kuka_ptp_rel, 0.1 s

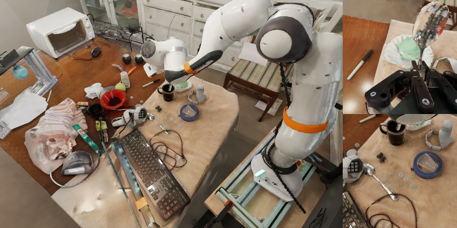R joints -2 23 15 -110 -55 123 -68, 648 13 184, 22 -56 -80, -91 -42 4, 9. Camera 37 560 888, 45 -40 -80, -66 -75 0

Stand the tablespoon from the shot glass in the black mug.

PTP_REL {A1 0.25, A2 0.81, A3 -0.25, A4 0.14, A5 -0.44, A6 0.21, A7 0.88}
GRIP(0.4)
